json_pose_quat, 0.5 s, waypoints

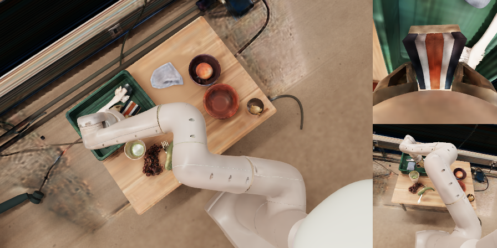R 704 179 104, 11 -44 -89, 97 25 0, 80. Camera 398 120 1348, 9 -8 -99, -63 -78 1
{"arm": {"position": [0.704, 0.179, 0.104], "rotation": [0.184, 0.598, 0.767, -0.141], "gripper": 0.080}}

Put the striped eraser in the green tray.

{"arm": {"position": [0.705, 0.181, 0.080], "rotation": [0.184, 0.597, 0.768, -0.140], "gripper": 0.040}}
